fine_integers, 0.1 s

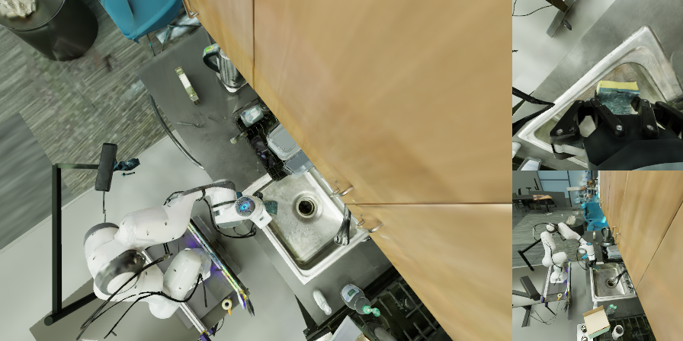R 422 -19 180, 10 -14 -98, 76 65 -1, 61. Camera 414 11 1367, 10 10 -99, 73 -69 1
42161,-1920,18029,12547,27096,-1261,6107

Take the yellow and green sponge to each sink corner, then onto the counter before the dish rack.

43402,3948,18427,9375,27206,-682,2145
